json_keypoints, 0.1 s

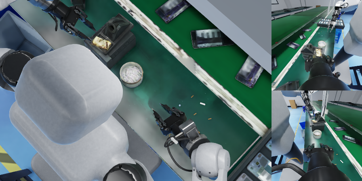R 239 -100 108, 13 76 -63, 99 -15 1, 29. L 256 236 137, 25 -67 -70, -94 -35 -1, 36. Camera 5 -232 1284, 18 19 -97, 71 -70 0
{"right": {"points": [223.9, -191.6, 183.8, 214.6, -96.2, 107.5, 263.4, -103.7, 108.2]}, "left": {"points": [226.1, 315.7, 221.7, 230.3, 226.1, 137.3, 282.6, 245.6, 137.7]}}

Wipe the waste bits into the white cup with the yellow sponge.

{"right": {"points": [226.2, -176.2, 182.5, 213.7, -82.5, 104.7, 261.8, -88.2, 105.1]}, "left": {"points": [225.8, 313.3, 219.5, 229.9, 223.8, 135.1, 281.8, 243.0, 135.3]}}
